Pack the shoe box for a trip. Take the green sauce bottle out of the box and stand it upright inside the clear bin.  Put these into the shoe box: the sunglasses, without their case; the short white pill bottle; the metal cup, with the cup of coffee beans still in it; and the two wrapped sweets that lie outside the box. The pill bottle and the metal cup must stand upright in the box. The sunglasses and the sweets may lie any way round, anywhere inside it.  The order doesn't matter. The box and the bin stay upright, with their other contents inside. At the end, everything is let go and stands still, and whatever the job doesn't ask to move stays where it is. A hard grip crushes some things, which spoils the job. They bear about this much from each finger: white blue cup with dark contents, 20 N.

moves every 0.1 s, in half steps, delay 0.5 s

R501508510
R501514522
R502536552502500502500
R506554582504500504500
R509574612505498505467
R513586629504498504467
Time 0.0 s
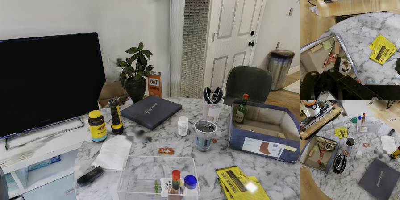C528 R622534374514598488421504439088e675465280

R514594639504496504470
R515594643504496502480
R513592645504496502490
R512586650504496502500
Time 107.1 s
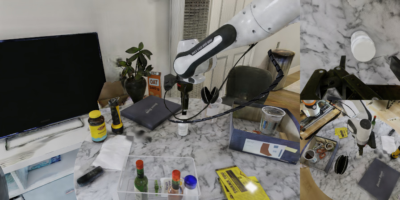C528 R539617443500600500512500599075e601502354

R503498494
R503498494
R504496496
R504496498
R504496498
R504496498
R504496498
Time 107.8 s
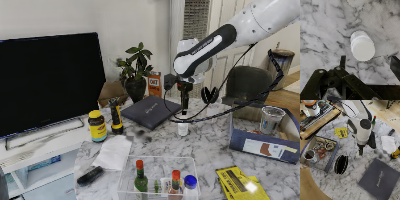C528 R539617443500600500512500599075e601502354

R504498498
hold
R504500498
hold
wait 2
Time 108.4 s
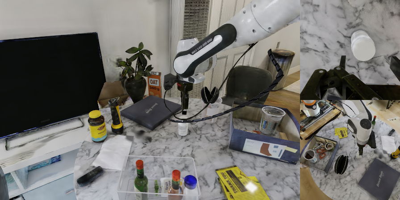C528 R539617443501600500512500599075e601502354

hold
hold
hold
R498510502
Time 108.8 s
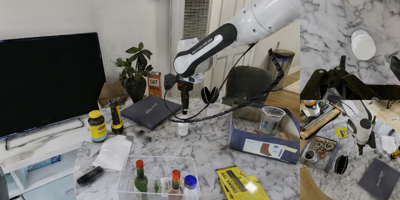C528 R539617443501600499512500599075e602501353

R498520502
R498542504
R499562506
R495576509
R491584511
R487574512
R484560514503498506500
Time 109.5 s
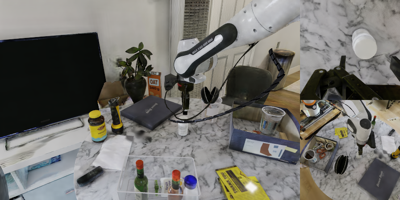C528 R540617442501600499512501599075e601501353

R482540514503500508500
R480524516501500508500
R480516514501500508500
R480512514501500508500
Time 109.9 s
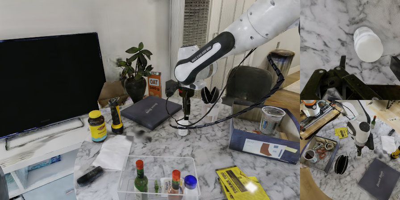C528 R542625441503600499512501599075e600504354

R480512514501500508460
R480512514501500508460
R482512514501500506460
R487512512498500504460
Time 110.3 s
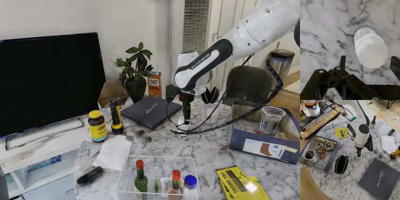C528 R542630441504600499512500599075e599507355

R491510509498498502460
R496508502498498502460
R500508500498498500460
R502508498498498500460
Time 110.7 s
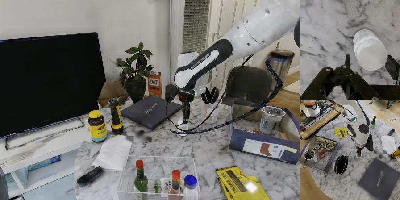C528 R541630442502600500512500599056e599507355

R502508496
R502508496
R504508496
R504508496
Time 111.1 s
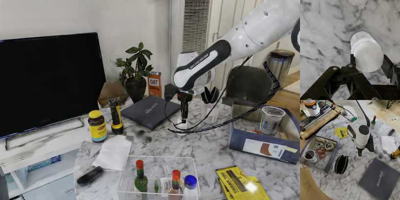C528 R540630444500600500512500599047e599509356

R504508496
R504508496
R504508496
R504508496
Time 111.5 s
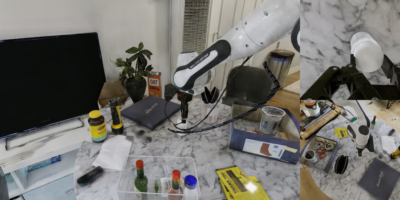C528 R539630444500600500512500599047e600508356

R504508496
R504508496
R504508496
R504508496
R504496496
R504484496
R504446496
R504408496
R505362493
R511326491
R525308487
R537306486499500494490
R561316485499500492490
R579330485499500492490
R607352483499500492490
R629368483499500492490
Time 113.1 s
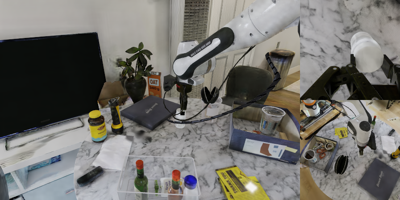C528 R537616445497600500512500599047e602503355

R653394482499500492490
R669412480497500492490
R679436479497500494490
R682452476495500495490
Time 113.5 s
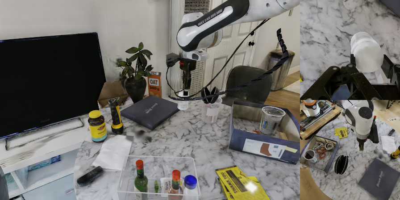C528 R541590447497600500512500599047e608491351

R684466474
R680476475
R676486475
R673494478
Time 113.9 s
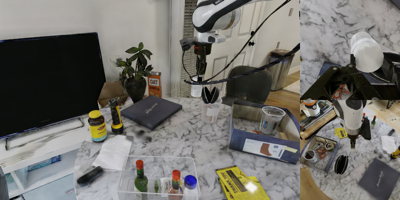C528 R559576451499600501512499599047e616481347

R667510480
R663522483
R647546481
R631566481
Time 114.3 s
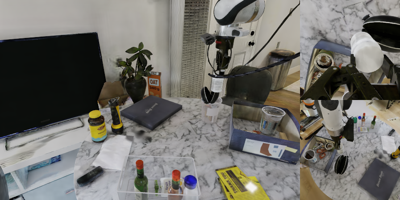C528 R585572452500600499512501599047e626474344

R596586479
R564598478
R532584480
R512566484
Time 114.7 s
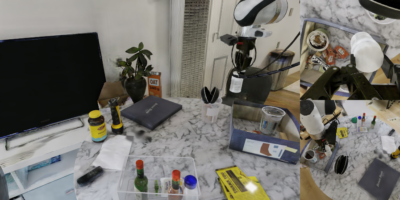C528 R609575454500600499513501599047e633471343

R503534488
R499510488
R501494488
R501488488
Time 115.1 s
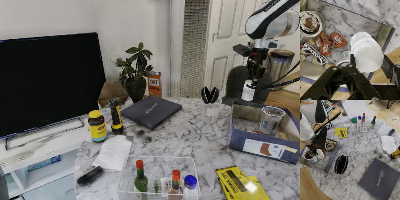C528 R625588454501600499512501599047e635472345

R503488488
R503488488
R502488486
R502490486
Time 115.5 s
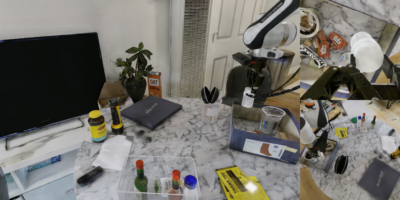C528 R625596453502600499512501599047e633474348

R503492488
R501494492
R502498496
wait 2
R500504504
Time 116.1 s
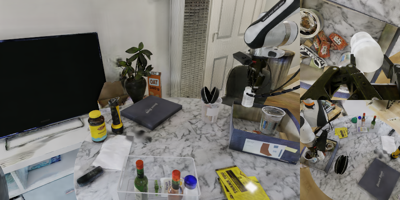C528 R625594452501600499512501599047e634473347

R500502504
R500502504
R500502504
R500502504
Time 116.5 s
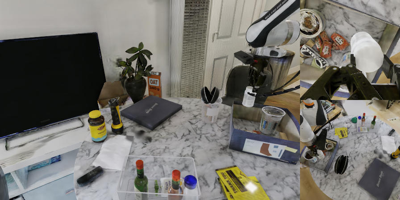C528 R625594451500600499512501599047e635472346

R500502504
R500502504
R500502504
R500502504
R500502504
R500502504
R500500504
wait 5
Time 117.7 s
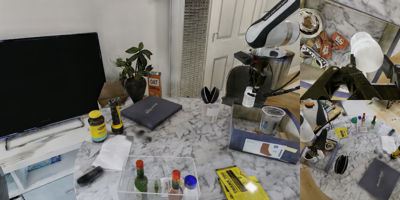C528 R625594451501600499512501599047e635472346

hold
R502512498
R502524498
R500556500
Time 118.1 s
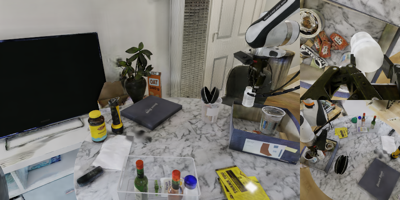C528 R625594452501600500512500599047e634473347

R498584502
R496612500
R494628499
R496630498
R498624500
R498598500501500506490
R496572504501500506490
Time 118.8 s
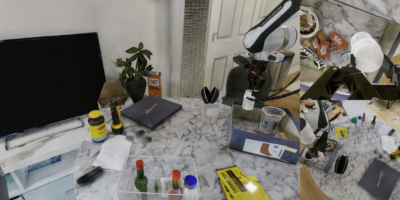C528 R626601452502600499512500599047e632475350

R493548507503502508490
R491532509503502508490
R491522507501502508490
R491518505501502506490
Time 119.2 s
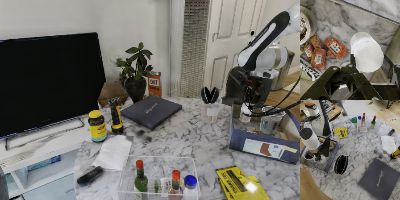C528 R626620451503600499511501599047e627483357

R492512503501502506490
R492508503501502506490
R492504501501502506490
R492504501501502506490
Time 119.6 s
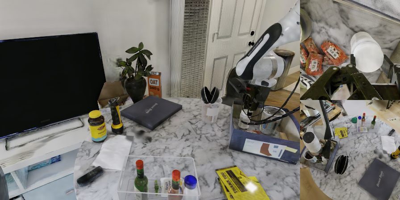C528 R626628452503600499511500599047e626488361

R492504501501502506528
R492504501501502506528
R494504501501502506528
R496504500500500504520
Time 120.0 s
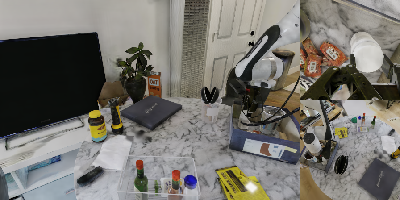C528 R626629452503600499511500599047e626489362

R498502500500500502511
hold
hold
hold
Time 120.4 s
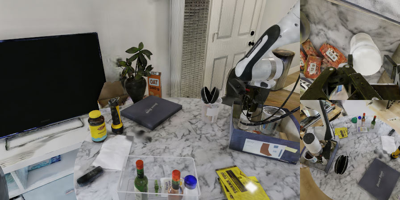C528 R626629452502600499512500599059e626489362

hold
hold
hold
hold
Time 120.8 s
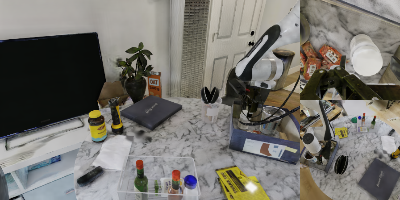C528 R625630452501600500512500599075e627489362

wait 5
R502486498
R502474498
R502440498
R502408496
R501380490
R502362482
R503356475
R507356471494504499500
R508362469494504499500
R508366469494504497500
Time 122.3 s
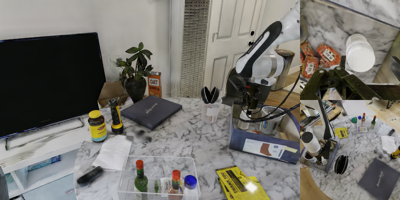C528 R625624455500600502511498599075e627486360

R508392469494504497500
R509418473493504495500
R509452475495506495500
R512476478495506495500
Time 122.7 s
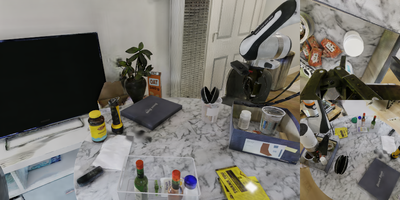C528 R624604456499600502510498599075e631478352

R512492478495506493500
R512496478493504493500
R512496478493504493500
R512496480495504495500
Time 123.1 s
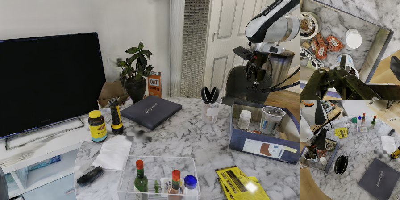C528 R624589455498600502509498600075e635472346

R510494485496504496500
R507494487
R503494492
R501494494
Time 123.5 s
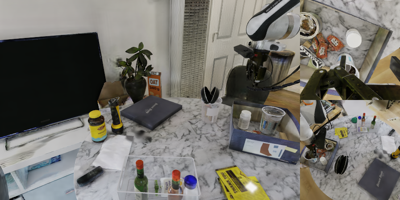C528 R624587454498600502510498599075e635471345

R500498496
hold
hold
hold
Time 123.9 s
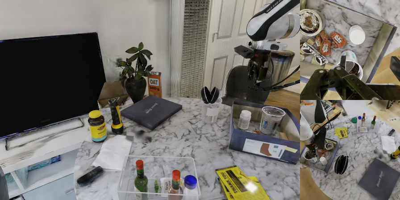C528 R625587453500600500512500599075e635471344

hold
hold
hold
hold
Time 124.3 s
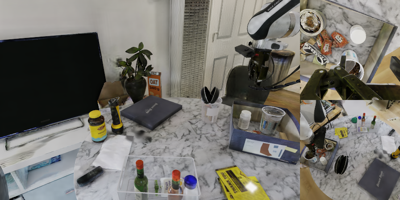C528 R625587452500600499512501599075e636471344

hold
hold
hold
hold
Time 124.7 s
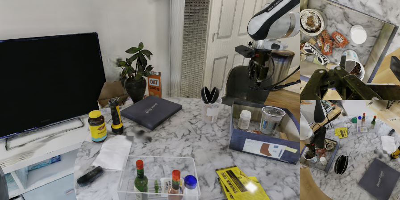C528 R625587452500600499512501599075e636471344

hold
hold
hold
hold
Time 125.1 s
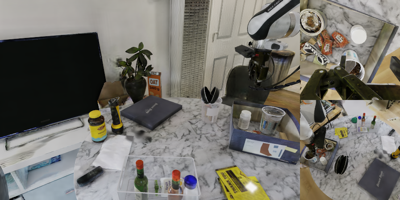C528 R625587452500600499512501599075e636471344

hold
hold
hold
hold
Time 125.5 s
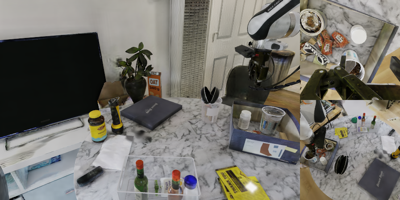C528 R625587452500600499512501599075e636471344

done
